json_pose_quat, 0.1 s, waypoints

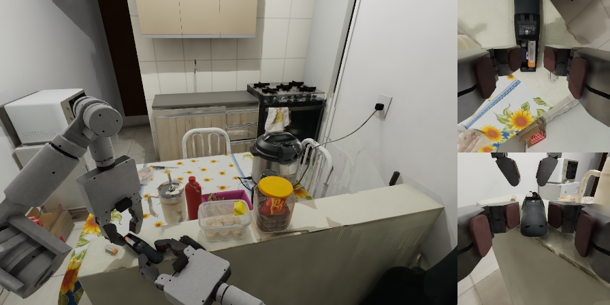R 532 263 20, 54 83 -17, 83 -55 -4, 40. L 569 345 54, 0 0 -100, -84 54 0, 39. Base. Camera 52 0 666, 88 0 -48, 0 -100 0
{"right": {"position": [0.532, 0.263, 0.020], "rotation": [0.317, -0.680, -0.352, -0.560], "gripper": 0.040}, "left": {"position": [0.569, 0.345, 0.054], "rotation": [0.001, -0.480, 0.877, 0.001], "gripper": 0.039}, "base": [0.000, 0.000, 0.000]}

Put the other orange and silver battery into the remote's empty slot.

{"right": {"position": [0.533, 0.262, 0.020], "rotation": [0.314, -0.681, -0.350, -0.561], "gripper": 0.039}, "left": {"position": [0.569, 0.385, 0.064], "rotation": [0.003, -0.524, 0.852, 0.000], "gripper": 0.091}, "base": [0.000, 0.000, 0.001]}
